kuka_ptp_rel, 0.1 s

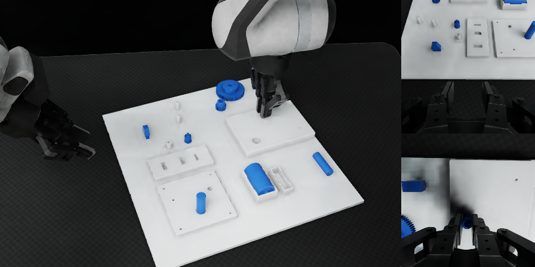R joints 7 31 1 -117 -1 147 35, 586 -170 44, -2 0 -100, -95 -31 2, 12. L joints 31 7 -30 -149 -73 143 93, 444 168 108, 20 -61 -76, -95 -31 1, 34. Camera -119 -2 700, 70 -4 -72, -5 -100 0

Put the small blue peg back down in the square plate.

R: PTP_REL {A1 -0.01, A2 0.04, A3 0.01, A4 -0.02, A5 0.01, A6 0.28, A7 -0.01}
R: GRIP(25.6)
L: GRIP(34.2)
